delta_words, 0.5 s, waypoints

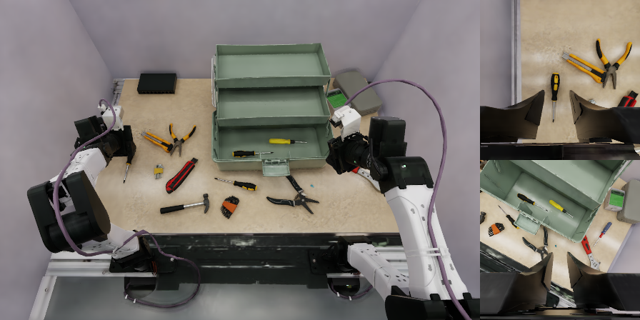R 268 636 360, -33 67 66, 86 -8 51, 29. L -403 782 479, -1 69 72, 100 0 1, 56. Camera 864, 0 88 48, 100 0 0

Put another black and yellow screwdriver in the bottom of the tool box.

R right 0 open 1 L left 4 down 63 away 20 tipaway 1 cw 4 open 1
